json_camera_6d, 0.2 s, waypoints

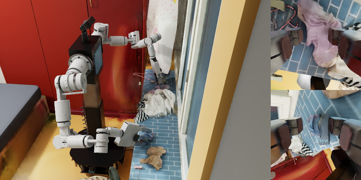R 77 329 1671, 58 23 78, -47 88 9, 79. L 234 -43 2247, 26 83 49, 19 45 -87, 81. Camera 1276, 0 -83 -56
{"right": {"position": [0.077, 0.329, 1.671], "rotation": [0.661, 0.421, -0.621, -0.472, 0.877, 0.093], "gripper": 0.079}, "left": {"position": [0.234, -0.043, 2.247], "rotation": [0.948, -0.317, 0.037, 0.186, 0.454, -0.872], "gripper": 0.081}}

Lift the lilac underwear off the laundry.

{"right": {"position": [0.049, 0.318, 1.636], "rotation": [0.658, 0.429, -0.618, -0.540, 0.841, 0.008], "gripper": 0.084}, "left": {"position": [0.239, -0.026, 2.257], "rotation": [0.947, -0.321, 0.031, 0.182, 0.454, -0.872], "gripper": 0.080}}
